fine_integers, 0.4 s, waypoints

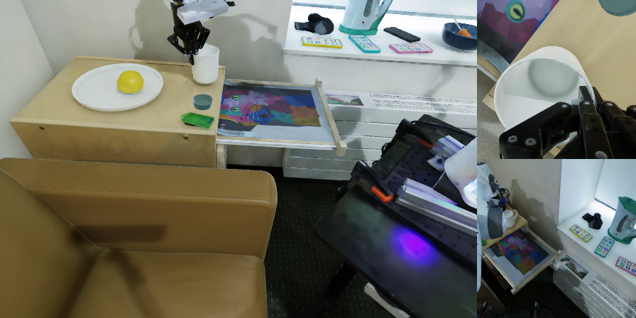R 760 158 88, -4 -6 -100, 14 99 -7, 6. Camera 99 624 490, 47 -51 -72, -69 -72 6
75973,15817,8804,-2169,-30983,1022,600

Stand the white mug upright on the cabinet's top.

76329,15962,7676,-2153,-31073,1414,0
